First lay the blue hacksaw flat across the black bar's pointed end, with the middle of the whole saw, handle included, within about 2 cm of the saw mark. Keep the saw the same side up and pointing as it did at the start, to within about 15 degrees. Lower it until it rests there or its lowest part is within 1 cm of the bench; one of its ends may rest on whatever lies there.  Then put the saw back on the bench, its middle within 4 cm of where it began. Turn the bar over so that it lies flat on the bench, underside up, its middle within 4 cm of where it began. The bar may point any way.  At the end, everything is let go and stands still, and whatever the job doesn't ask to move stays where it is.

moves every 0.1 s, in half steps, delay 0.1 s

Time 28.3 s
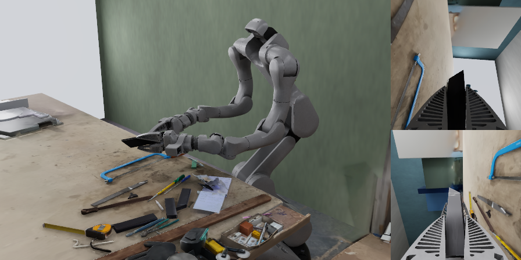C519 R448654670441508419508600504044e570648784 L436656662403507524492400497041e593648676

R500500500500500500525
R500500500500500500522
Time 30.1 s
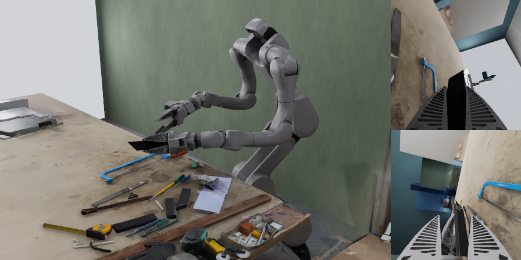C519 R451650699438521425495595530066e577649804 L443663668407521529492409541041e601646668

R483492551523500513500 L528532510462510494490
R483490551523502513500e486502520 L528530510461510496490
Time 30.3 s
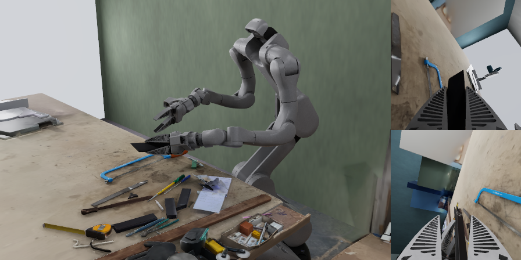C519 R450649704437524426491592538066e575649807 L445666669408527529492416553041e604645665

R481488551521502512500e485500518 L526530510463510497490
R482490549521500512500 L528530510463508495490
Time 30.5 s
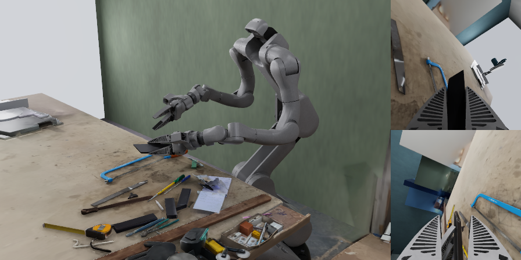C519 R448648710435527429488588545066e574649810 L448669671409531529494423564041e606644663

R489494530514500507500 L528530510462508494490
R497494509 L526530510461510496490
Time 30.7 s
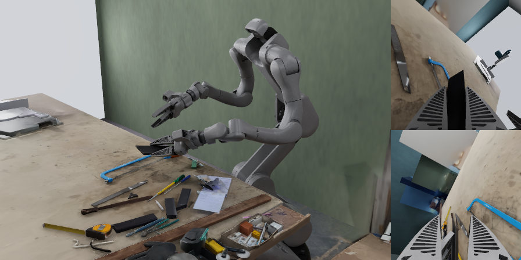C519 R447648713434529431485585550066e573649811 L450671673411536527495433574041e608642661

R499496502 L527530508463510497490
L529528508463508497490
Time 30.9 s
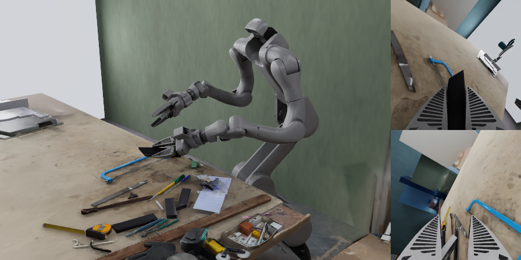C519 R447648713434529431485585550066e572649811 L452674674412540525498443582041e611641659

L528528510462508494490
L526530510462510494490
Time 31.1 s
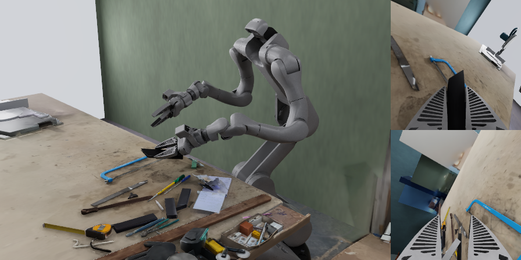C519 R447647713434529431485585550066e572649811 L455676675413545522499455589041e612639657

L527530508461510496490
L528528506463508497490
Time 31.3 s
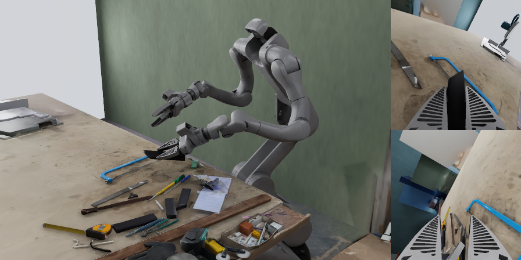C519 R447647713434529431485585550066e572649811 L457679677415549519503468595041e613637655

L527530508463510497490
L525532507461510496490
